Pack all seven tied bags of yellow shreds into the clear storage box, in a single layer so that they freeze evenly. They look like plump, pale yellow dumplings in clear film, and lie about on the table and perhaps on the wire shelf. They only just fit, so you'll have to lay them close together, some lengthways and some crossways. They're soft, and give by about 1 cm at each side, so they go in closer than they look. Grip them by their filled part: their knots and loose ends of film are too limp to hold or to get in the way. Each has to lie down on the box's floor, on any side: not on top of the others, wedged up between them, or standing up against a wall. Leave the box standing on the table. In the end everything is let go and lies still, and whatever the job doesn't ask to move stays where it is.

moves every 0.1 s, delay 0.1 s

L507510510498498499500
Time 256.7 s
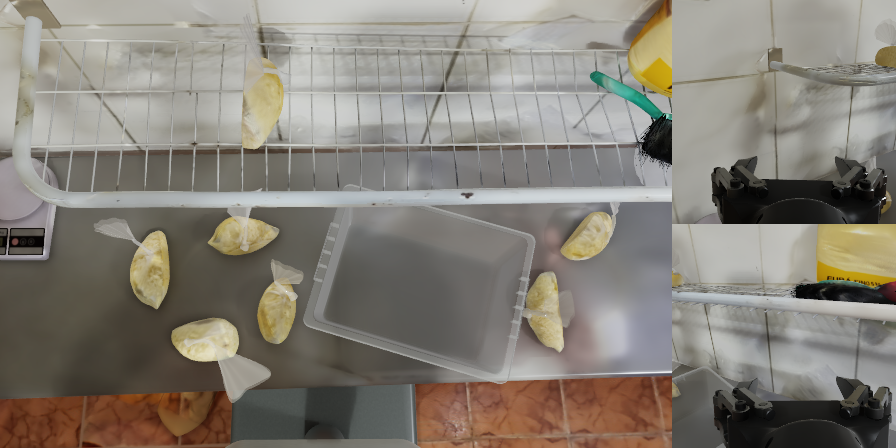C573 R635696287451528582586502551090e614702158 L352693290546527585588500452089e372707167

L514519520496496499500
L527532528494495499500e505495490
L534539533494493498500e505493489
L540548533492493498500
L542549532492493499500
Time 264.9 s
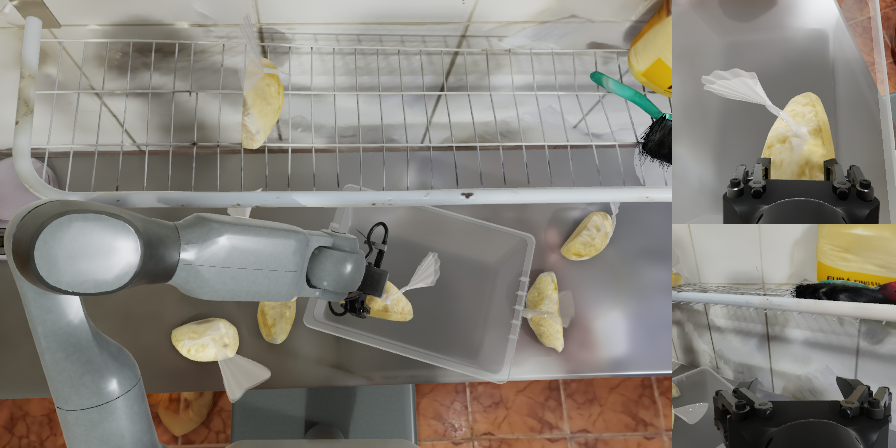C573 R635696287451528582586502551090e614702158 L520764294532595502472511405053e430637288

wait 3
L500512498498500500490
L499524496496499501490
L497534493495499502490
L498534494495500502490
L498534495496500501490
L498533497e500533513
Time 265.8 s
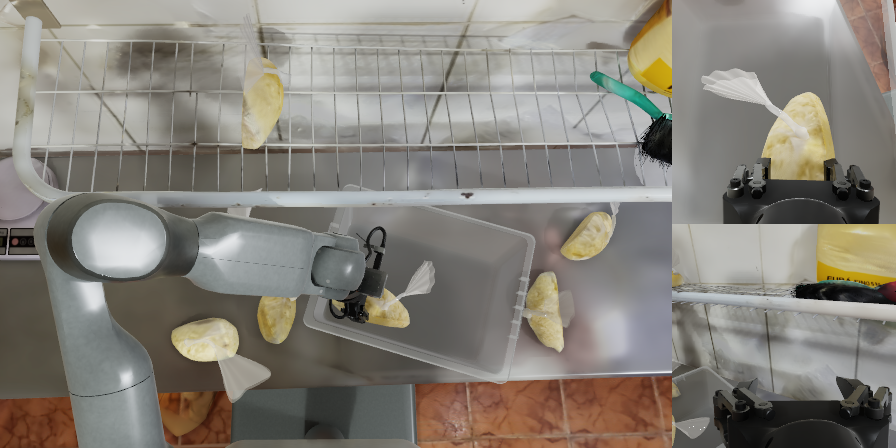C573 R635696287451528582586502551090e614702158 L519776292530595496472505404053e433645292

L498528498e497530511
L500521499
L501510501
L500504501
hold
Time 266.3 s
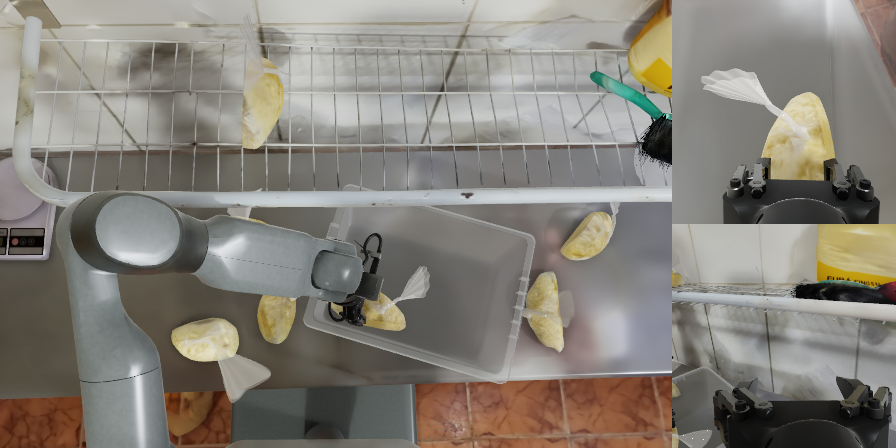C573 R635696287451528582586502551090e614702158 L519786292530595495473503404052e434654296

hold
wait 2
R483504507499497498500 L500501500500500500514
R466509514498495496500 L500501500500500500512
R447514520496492495500e502483497 L501500501500500500510
R439516521496490495500e505479498
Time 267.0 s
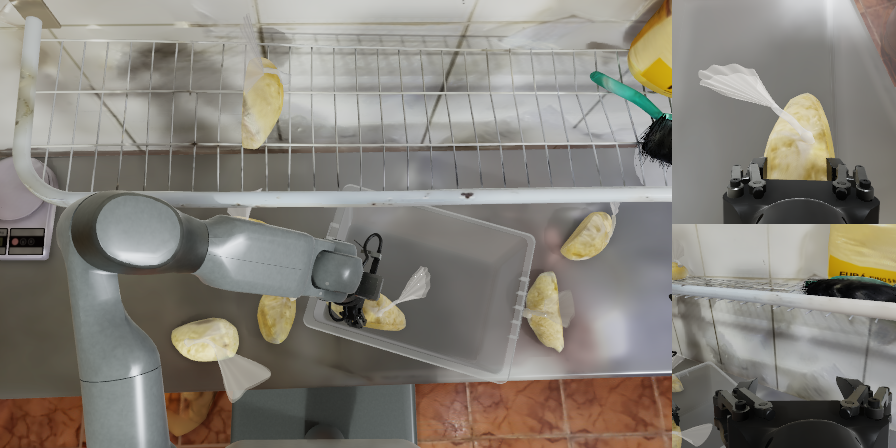C573 R627698291449531580584500554090e614702159 L519786292530595495473504404062e433654296

R432521520495489495500 L501482501
R430521521496489495500 L501464500e487480492
R428520520497489494500 L493444502505499500500e476463483
R428520520497489494500e514485516 L484436500508498500500
R427520518497489494500e517483520 L471437499509498501500
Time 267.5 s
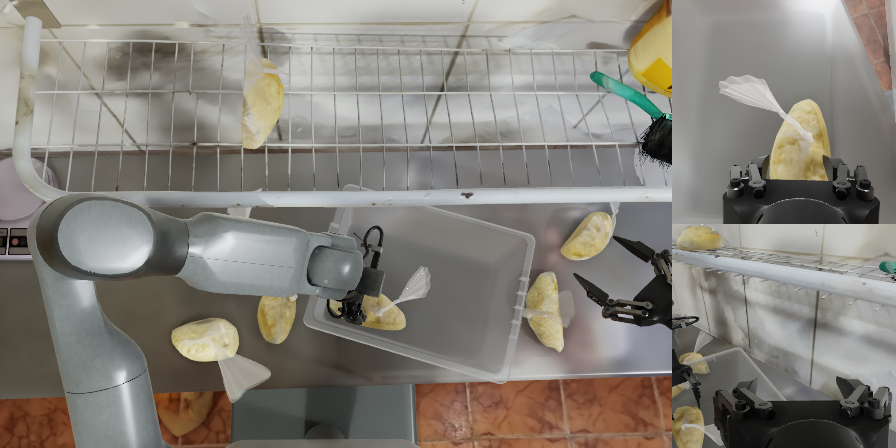C573 R596706302441541570575496566090e618696162 L517771293529596499474507404063e427644291

R426523516497488494500 L462443501508497501500e467445456
R427523515498488495500 L449456497505496503500e464449450
R428522514499489495500 L438466493502495504500
R427523512500488494500 L431480487499494504500
R424524510500487494500 L429488486497493504500e458479447
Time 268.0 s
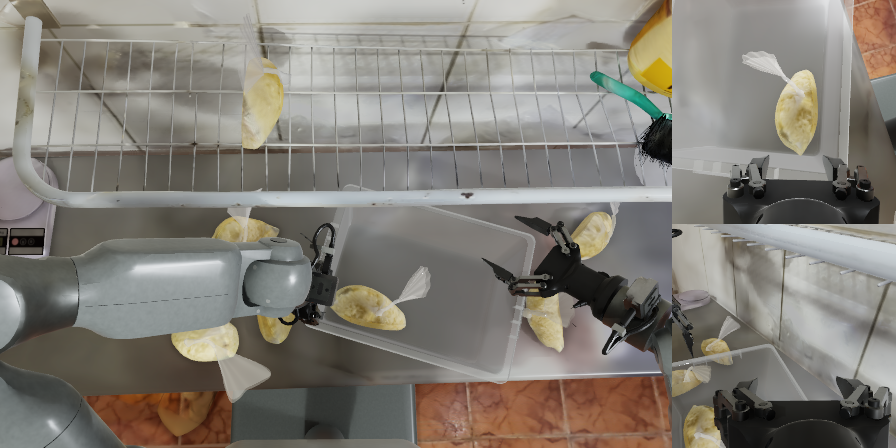C573 R562717312435548559562490578090e627690176 L494747292526596510480515403063e408623269

R425526509500488495500 L429496484496493504500e465482447
R426526507500488495500 L430497488496493503500
R426528504500488495500 L430500485495493502500
R425529504501487495500 L430500485495493501500e465502443
R425532502501487495500 L431500484495493499500e470504440
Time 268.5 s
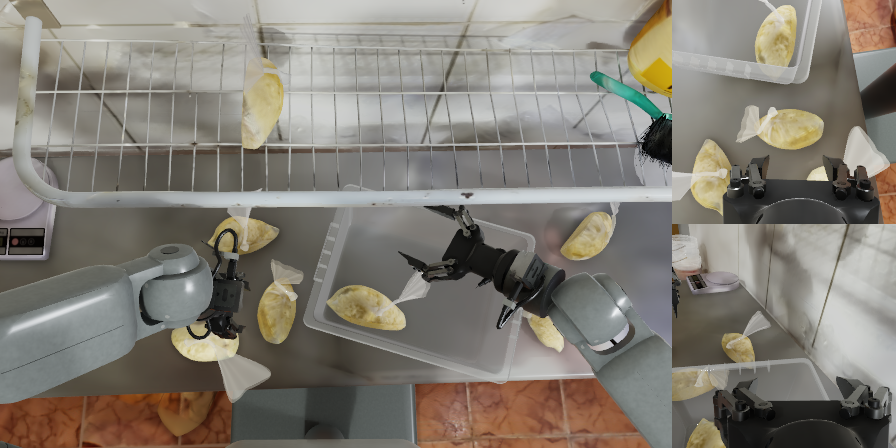C573 R529728318431553549547482586090e634684205 L458745285519598505490507401063e387619243

R427533502501487494500 L432500486495493499500
R430535502501487493500 L434500487495493498500
R431536504502488493500 L434499490495493497500
R433539504501488491500 L432496492496493495500e483517450
R435542503500487489500 L431494494497493493500e487516456
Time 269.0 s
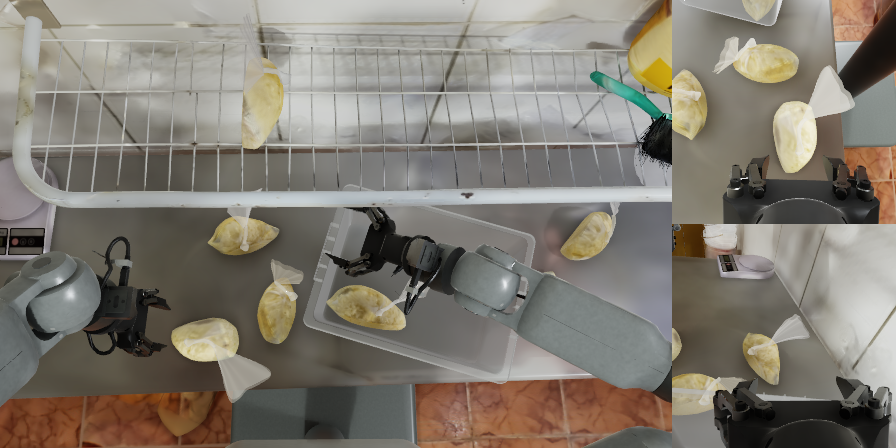C573 R496744323429560538529475592090e627680246 L423745278522597497499498400063e376623216

R442544506500486487500 L432493496498492491500
R449546507499485484500 L429492497499492492500
R463539508498488484500 L433494496500493493500
R472530509499490486500 L438495494501493493500
R485515507500494492500e467479524 L452497493501495495500
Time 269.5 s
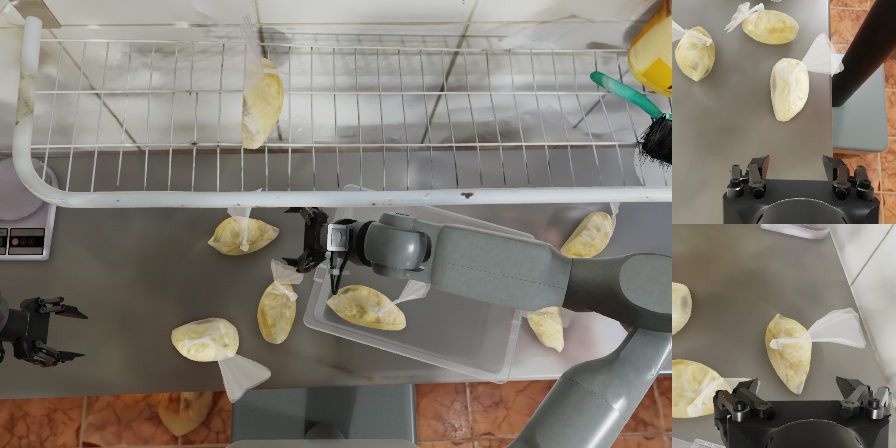C573 R474765326440577523502473596090e604679278 L390742274537593497507494400063e372628201

R493505503501498497500e482478511 L462498494501496497500
L482499496
L494500499
hold
hold
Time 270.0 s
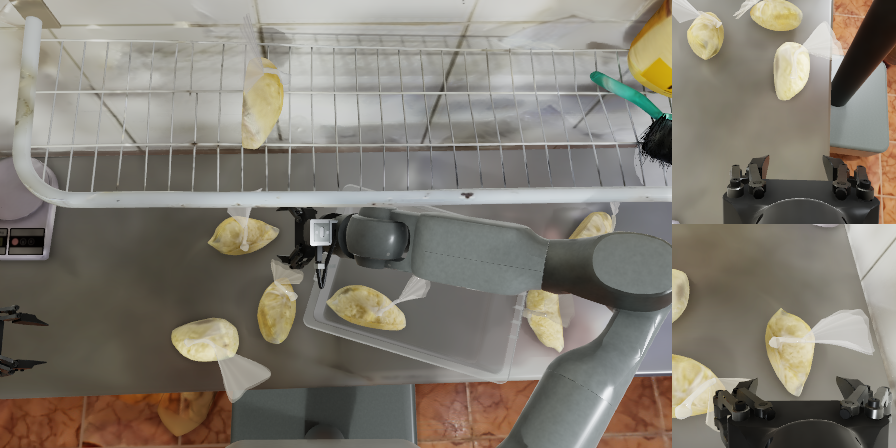C573 R471767328443579522498472596090e595674284 L378741272540592500511495401063e371630198

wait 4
R489509502
R478518504499499501500
R466530504499498501500
R460536506499498500500e456515523
R462536504e456513521
R469534505
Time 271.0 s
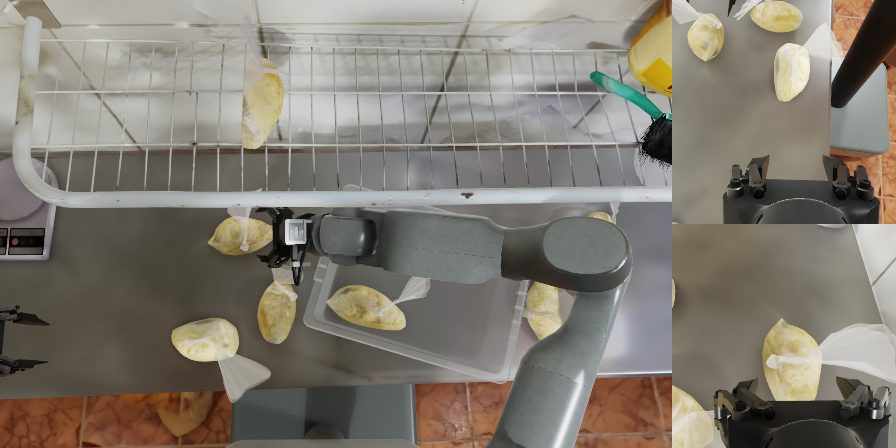C573 R458778330441579520496473596090e584679291 L378741272540591500511495401063e371630198

R478528504
R484523503
R492512502
R498505501
hold
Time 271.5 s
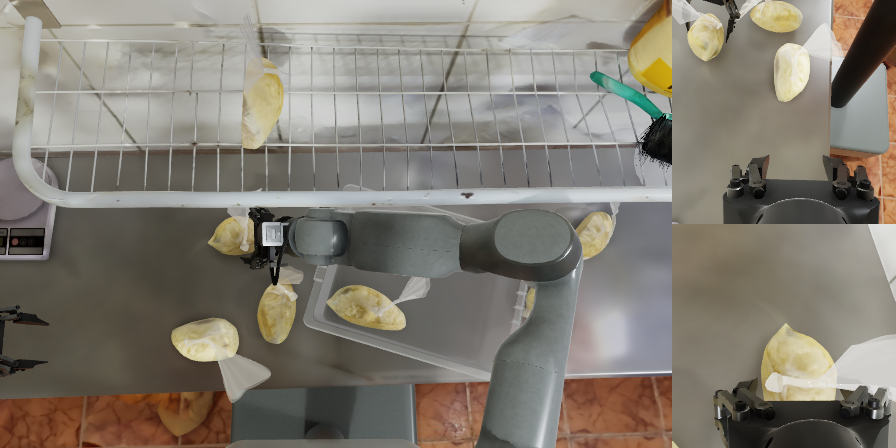C573 R449788332442579519495473596090e573684295 L378741272540591500511495401063e371630198

R500501502
R500501502
R500501501
hold
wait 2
R500500500500500500460
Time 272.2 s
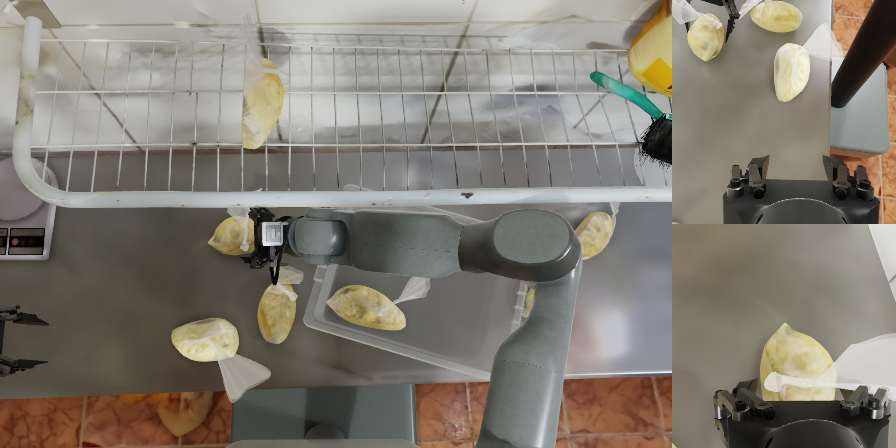C573 R449788332442579519496473596090e572685295 L378741272540591500511495401063e371630198

R500500500500500500460
R500500500500500500460
R500500500500500500460
R500500500500500500460
R500500500500500500460
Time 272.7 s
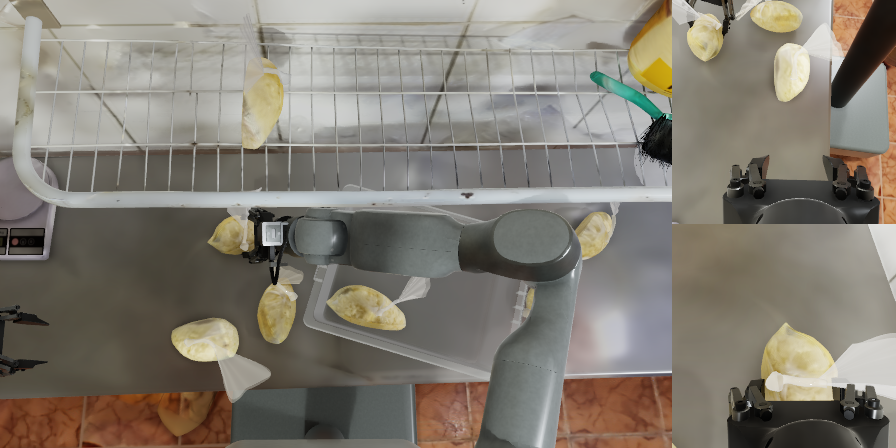C573 R449788332442579519496473596069e573684295 L378741272540591500511495401063e371630198

R502484498503501502490
R503467496505503503490
R513450487509500500490
R523441482512497496490
R532441479512494493490e524438484
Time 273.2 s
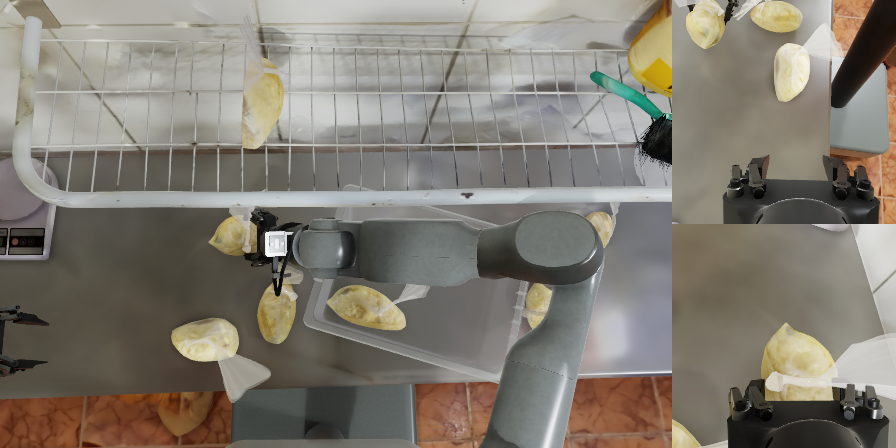C573 R453777328443578527496465594069e579678293 L378741272540591500511495401063e371630198

R537444480511493491490e520430479
R546448484509494489490
R550450484507495490490
R554455487503498491490e529440455
R557461487500500491490e526442450
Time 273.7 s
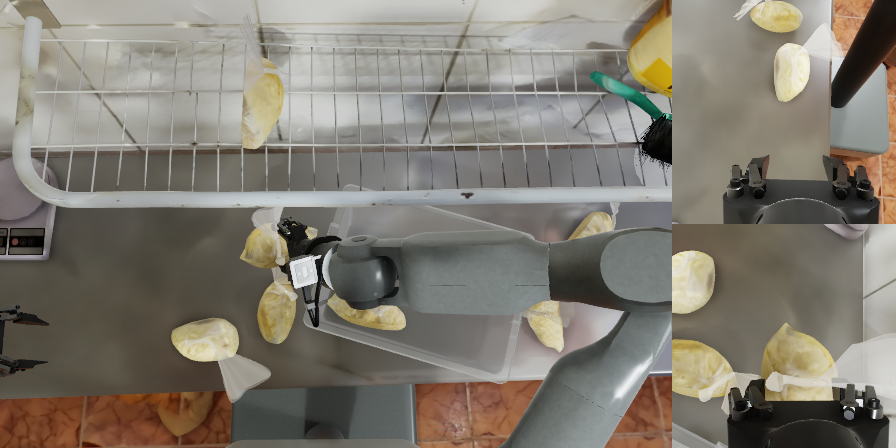C573 R471755318452582532480455587069e590652282 L378741272540591500511495401063e371630198

R561468489498502490490
R563475487495505491490
R564485484492508494490
R564491482491510495490e527482448
R565500479488513496490e523486451
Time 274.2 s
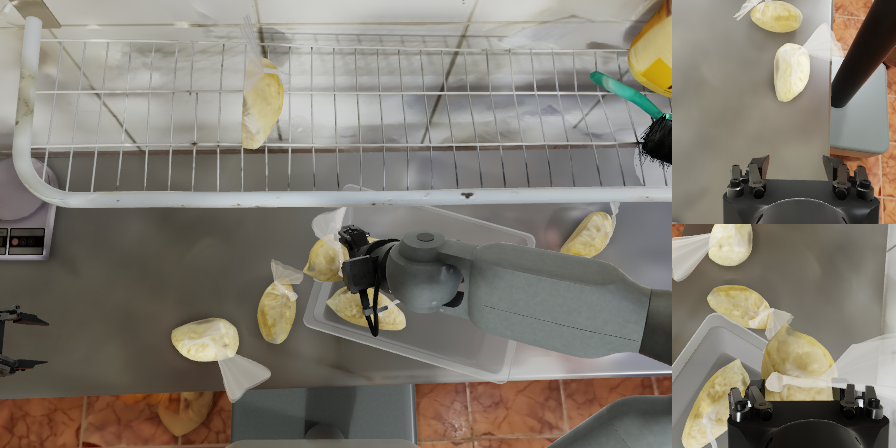C573 R505743308469592523479470593069e606634257 L378741272540591500511495401063e371630198

R564504478487515497490
R560511477486517500490
R555515475486518501490e523508462
R551519473486519502490e519507463
R550519472486520502490
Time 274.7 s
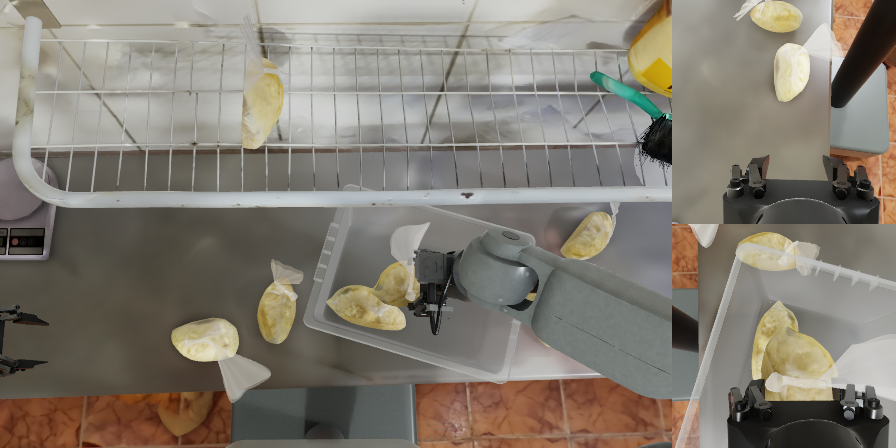C573 R536749295477597506505495600069e617634237 L378741272540591500511495401063e371630198

R544519473488521503490
R538518476490521504490
R528514479492518504490e504498472
R523511482493515502490e496487480
R516505492497508500490
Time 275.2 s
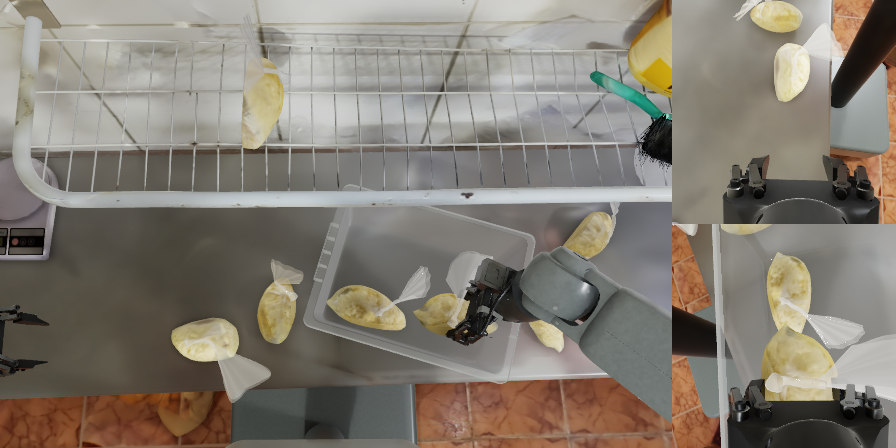C573 R555758282473596495537515592069e624639222 L378741272540591500511495401063e371630198

R506501498
hold
hold
hold
R498513500
R498527499
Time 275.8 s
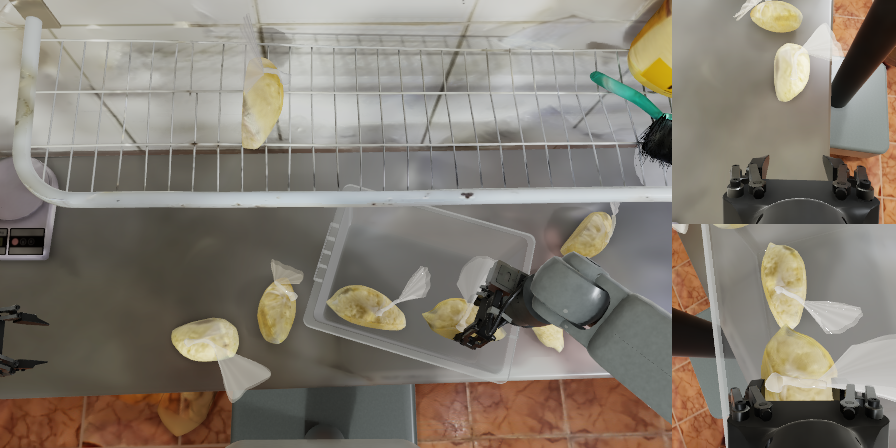C573 R558760281473596496541516590069e623638220 L378741272540591500511495401063e371630198

R496537494500500502490e500505521
R495538493500500503490e497502524
R500539489
R499539491498501501490
R496530495e498509524
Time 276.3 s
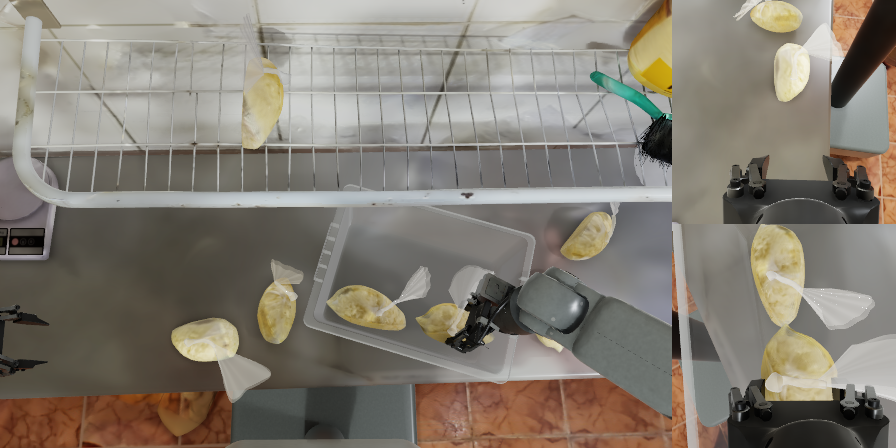C573 R557775281471596497541515590068e624641228 L378741272540591500511495401063e371630198

R497523496e494501524
R501512497
R500505498
R500502498
R500502498
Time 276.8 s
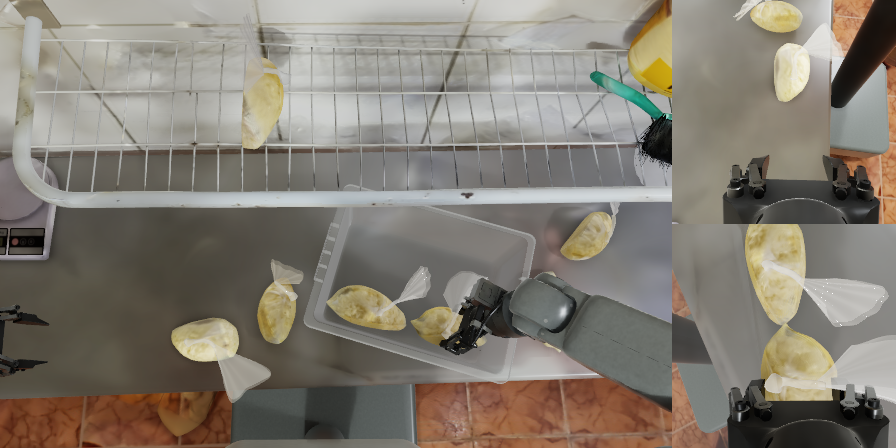C573 R556784280470595497541516590068e623644236 L378741272540591500511495401063e371630198

R501502498
R501501498
R500501498
R501501498
R501501498500500500514
R500501498500500500512
R500501498499500499510
hold
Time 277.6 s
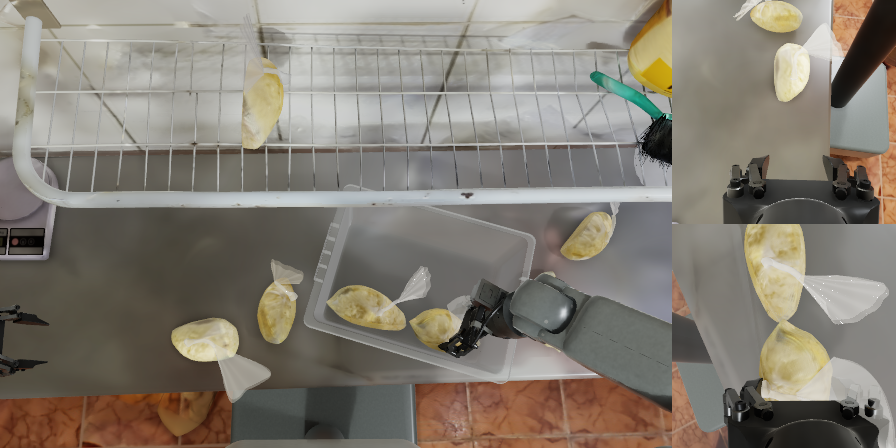C573 R556784280470595497542516589078e623644236 L378741272540591500511495401063e371630198

hold
hold
hold
R501483503500501500500
R502466506
R504459508501491498500
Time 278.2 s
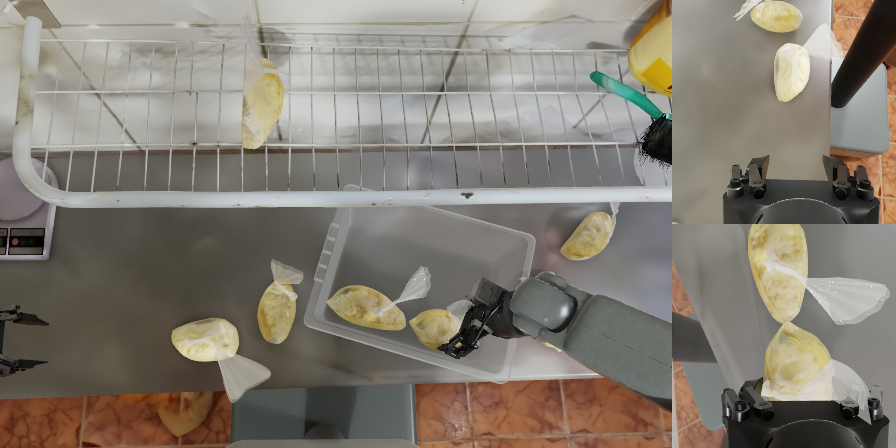C573 R556780279470595495542518589079e622641235 L378741272540591500511495401063e371630198

R505459505501480495500e471456500
R504472503501473492500e466460516
R505483501501469489500
R499491497499469489500
R495493497498470489500
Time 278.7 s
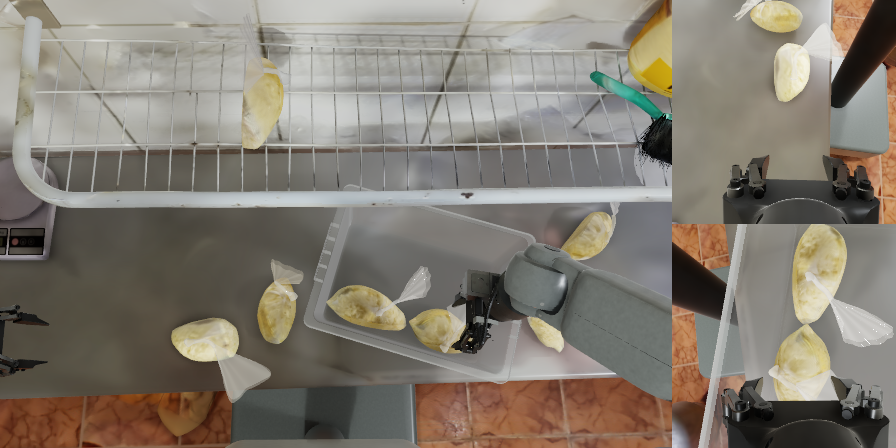C573 R557767279481597487510515598079e611626237 L378741272540591500511495401063e371630198

R491494498497471488500
R488495499497472487500
R483496502497471487500
R479496503497470487500
R472494508498469487500
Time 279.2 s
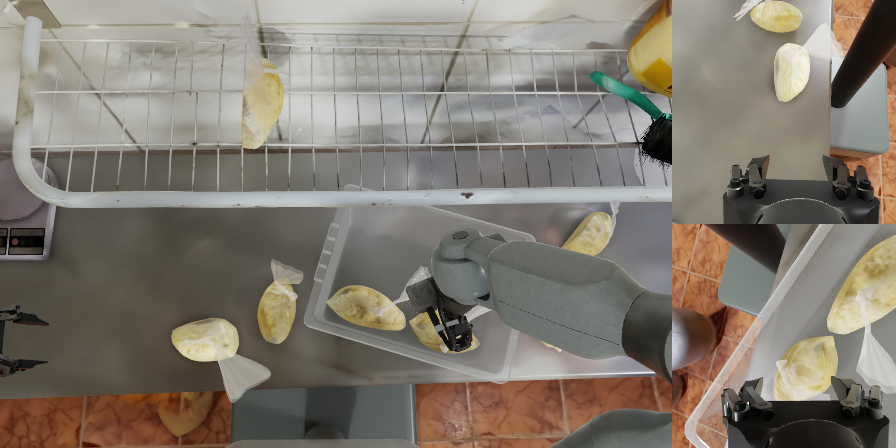C573 R550763278513597480460523589079e587617256 L378741272540591500511495401063e371630198

R467493510498469488500
R458490514500468490500e453506528
R452488516502468493500e465510524
R443486515503470499500
R443484516504472502500
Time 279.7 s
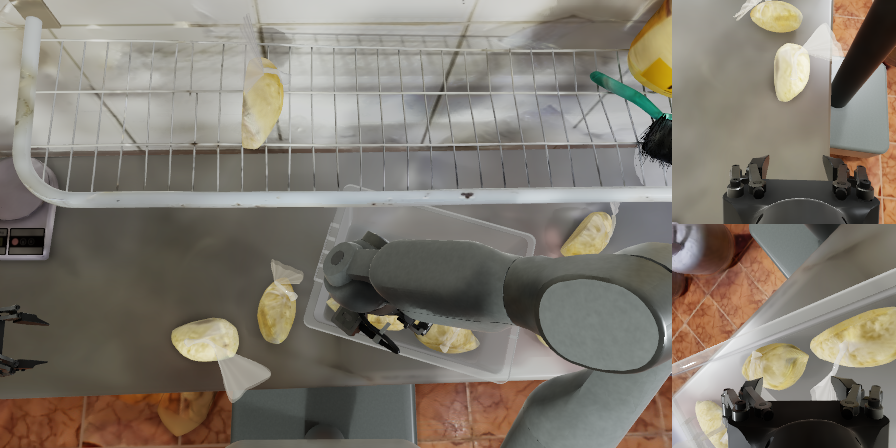C573 R535758284536593492428533560079e563616269 L378741272540591500511495401063e371630198

R442481518505474505500e495507509
R439478520506475508500e507512512
R433483516504478512500
R433485517504479512500
R432494516503482513500e500522521
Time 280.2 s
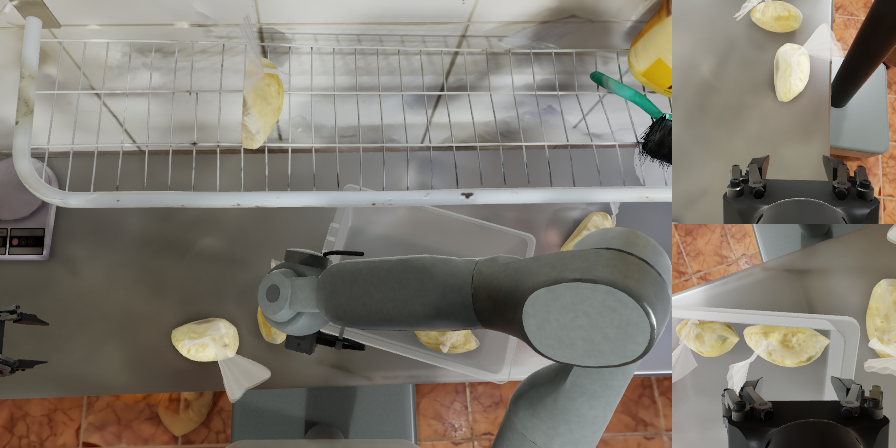C573 R505750292525596515405522523079e558618272 L378741272540591500511495401063e371630198

R431501513501484514500e502534530
R442523502494491513500
R453538499492496511500
R474545495492499506500e495549532
R488543492492501503500e500550528
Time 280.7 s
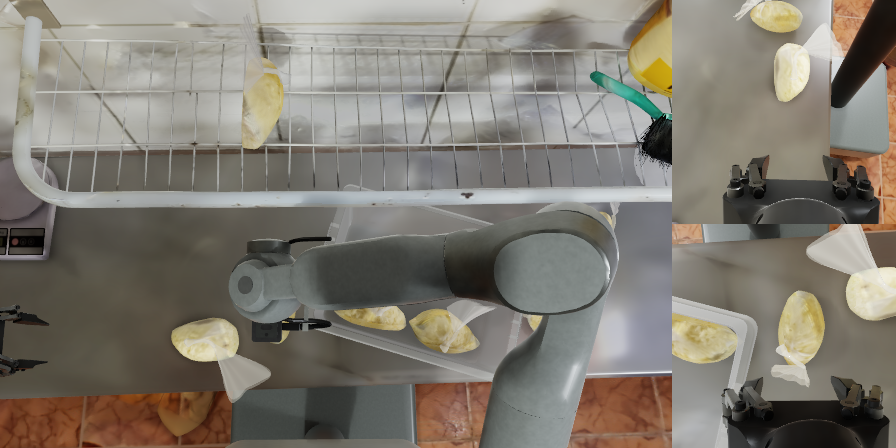C573 R474757297499599516400499500079e555633284 L378741272540591500511495401063e371630198

R494525492494502502500
R497508498
hold
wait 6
R494510499500500501500
R489520499499501502500
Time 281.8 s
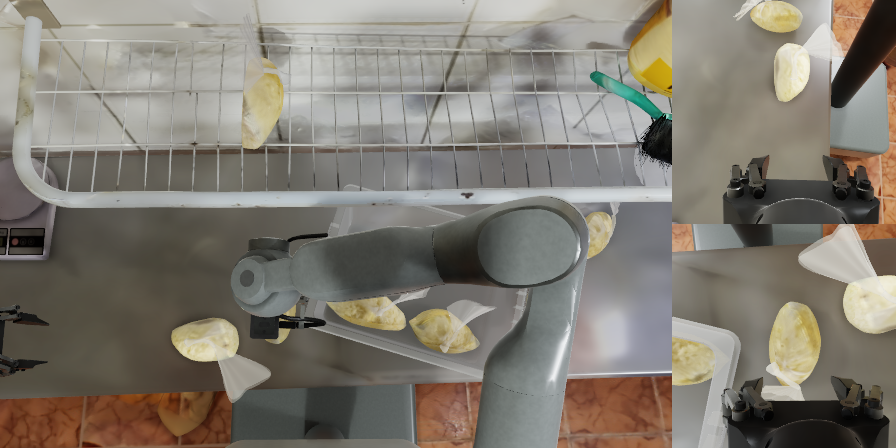C573 R472765295497599510400497501079e555644290 L378741272540591500511495401063e371630198

R492533495497500503500e502537514
R497540494497500504500e511547515
R501543489495502506500
R504542489495502506500
R506535491496501503500
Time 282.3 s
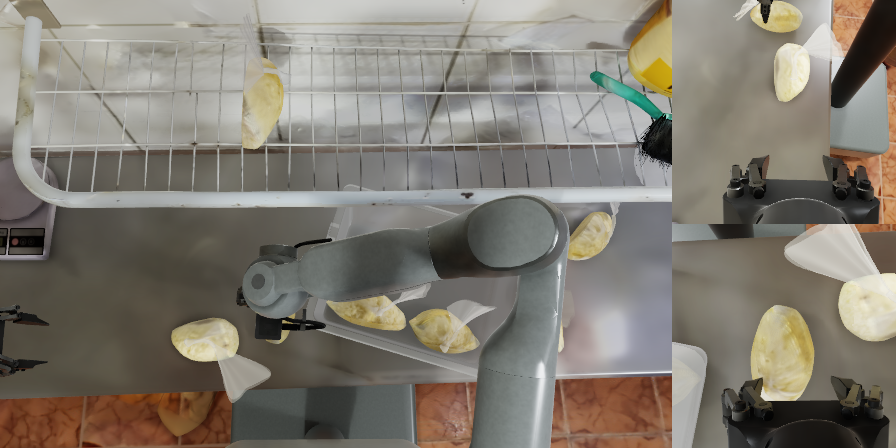C573 R467781295488599507401488503079e558660296 L378741272540591500511495401063e371630198

R503528493497500502500e510534504
R500514497e508525503
R500506496
hold
hold
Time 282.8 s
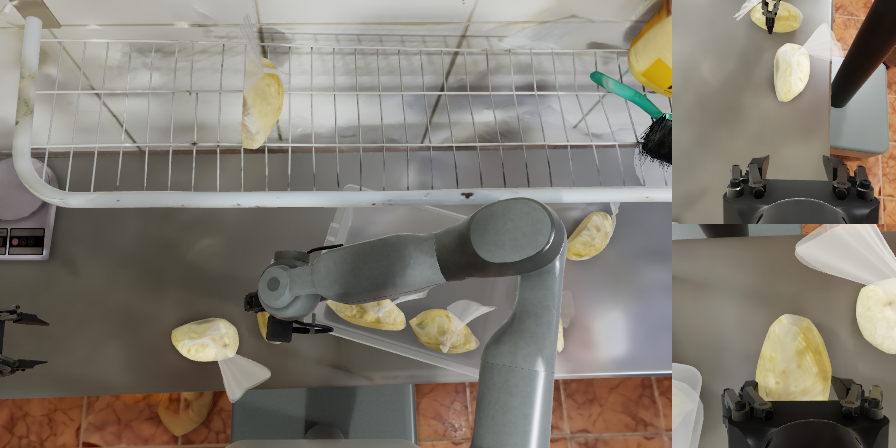C573 R468790292485599504401485503079e561670297 L378741272540591500511495401063e371630198

hold
hold
R500500499500500500460
R500500499500500500460
R500500499500500500460
R500500500500500500460
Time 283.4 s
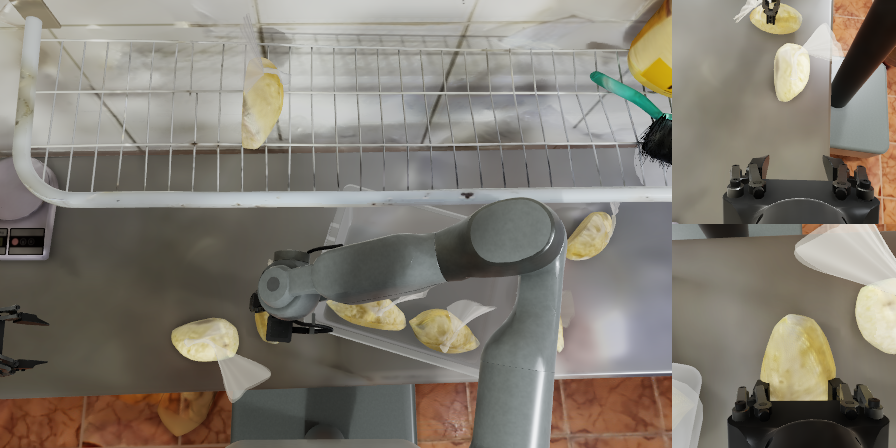C573 R468790292485599504401485504056e561670297 L378741272540591500511495401063e371630198

R500500500500500500460
R500500500500500500460
R500500500500500500460
R499483500
R497466500501500499490
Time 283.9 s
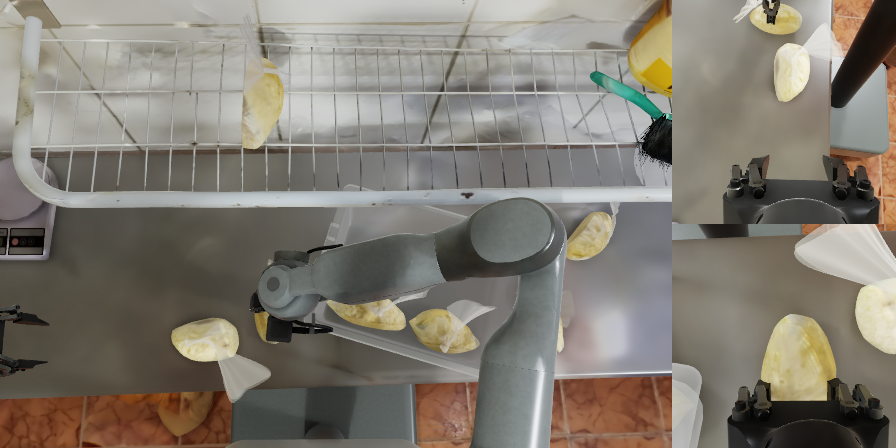C573 R469790292486599504401486504055e562669297 L378741272540591500511495401063e371630198

R495444507504501501490
R496432512507502503490e522474490
R509428516509503505490e539474484
R519431517510504507490
R535439521510506507490
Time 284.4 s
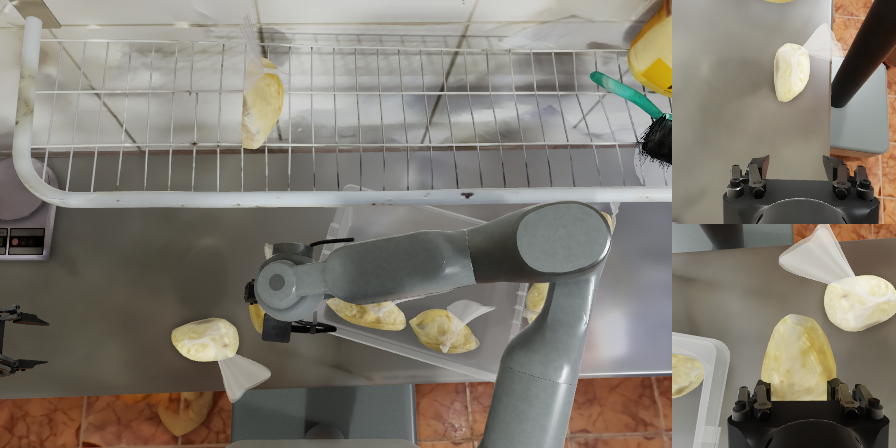C573 R470762296483598513402482505054e572659292 L378741272540591500511495401063e371630198

R543445523510507506490
R556461524510508505490
R562474525510507505490
R565498525507508504490
R564514526506509504490
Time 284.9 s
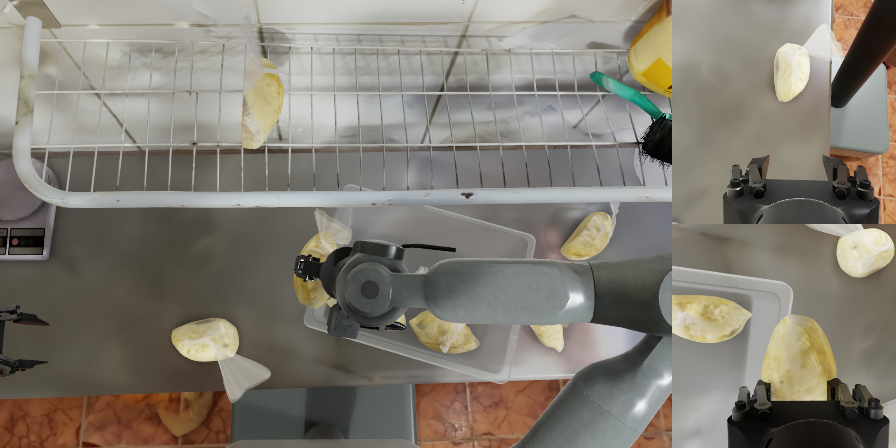C573 R494744307476592531405472511054e601653274 L378741272540591500511495401063e371630198

R553531524504507504490
R542541523503506504490
R530541519500505503490
R522536516499504503490
R512520510
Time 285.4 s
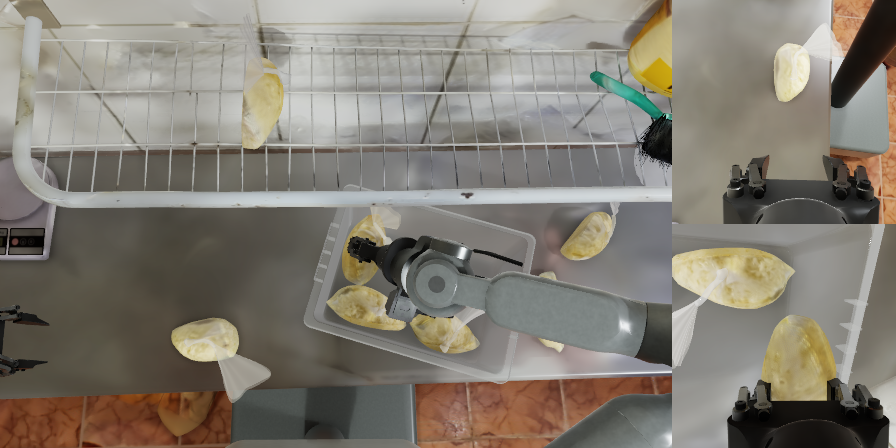C573 R514758319473588540408465517054e619664260 L378741272540591500511495401063e371630198

R507509502
hold
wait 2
R499513502496498498490
R498527504491497497490
R496536504489497497490
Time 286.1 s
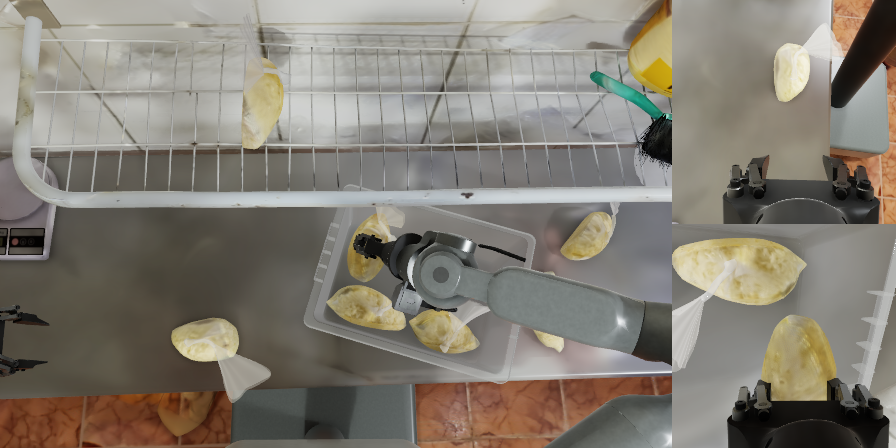C573 R516763320473589538408465518054e619667259 L378741272540591500511495401063e371630198

R495539503489496497490
R495540499491497497490
R496541499494499498490
R497534495497499499490
R500527495
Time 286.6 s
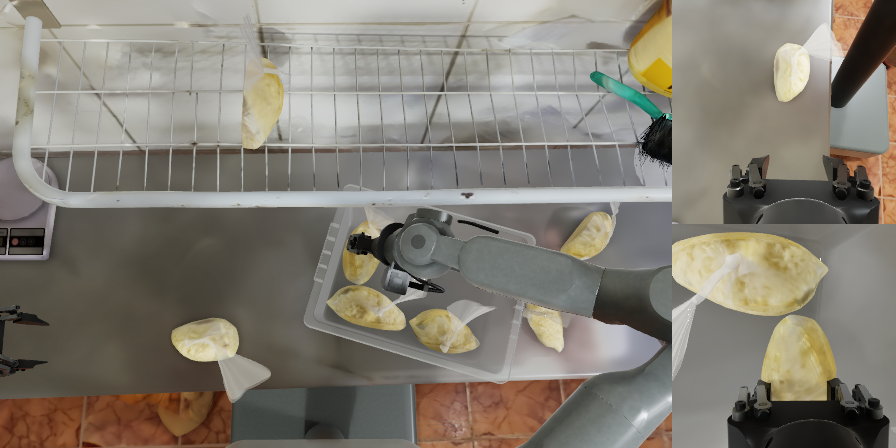C573 R514783321476594522406471519054e611670271 L378741272540591500511495401063e371630198

R500514496
R500506498
R500503499
R500502499
R500502499
R500502499
R500502499
R500502499
R500502499500500500514
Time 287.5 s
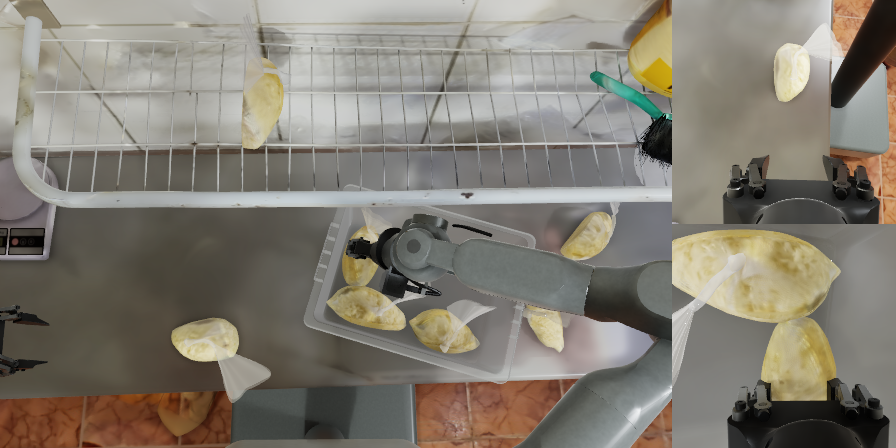C573 R514787321476595522406472518054e610673273 L378741272540591500511495401063e371630198

R500502499500500500512
R500502498500500500510
hold
hold
hold
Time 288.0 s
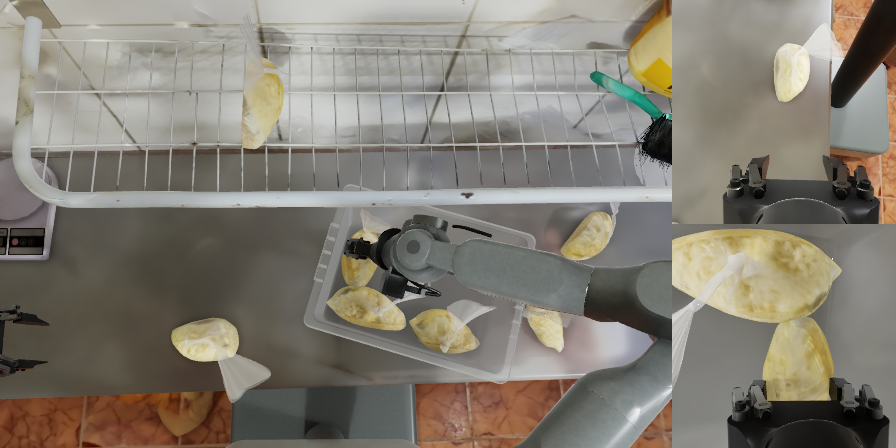C573 R514788321476595522406472518064e610672272 L378741272540591500511495401063e371630198

hold
R505484498
R511468497500499499500
R512453503504507506500
R511447508508516513500
R516452512506522517500
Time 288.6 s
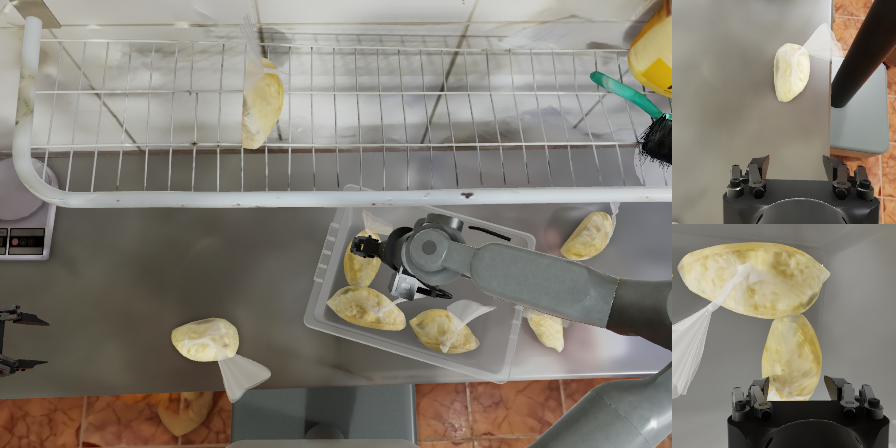C573 R517778320475594523407470520064e614669267 L378741272540591500511495401063e371630198

R519456517505524518500
R531458523505524517500
R539458522504522517500
R552459522504520515500
R560461520505517513500
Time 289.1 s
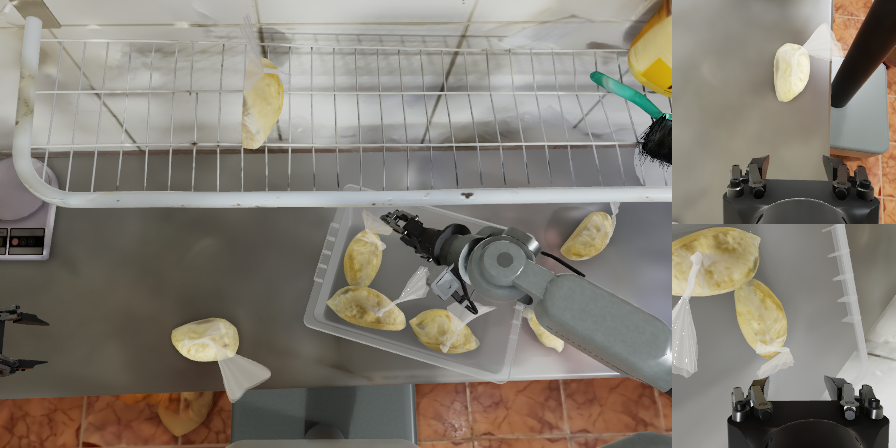C573 R530756328461581544436442550064e631675237 L378741272540591500511495401063e371630198

R567468516505513509500
R571475513505511505500
R575484509504510501500
R576490506504508498500
R576497502502507495500
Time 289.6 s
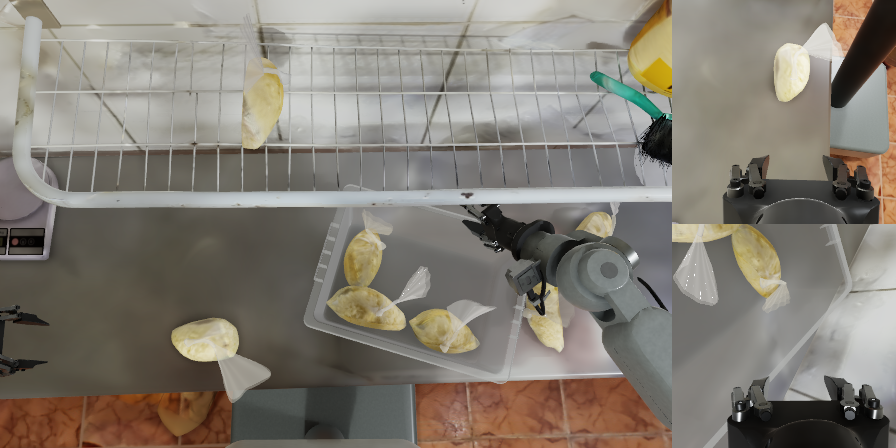C573 R561745333462574556451433555064e635684209 L378741272540591500511495401063e371630198

R574501499501506493500
R573506496499504491500
R574510494498504489500
R572513493496504487500
R569516491494503486500
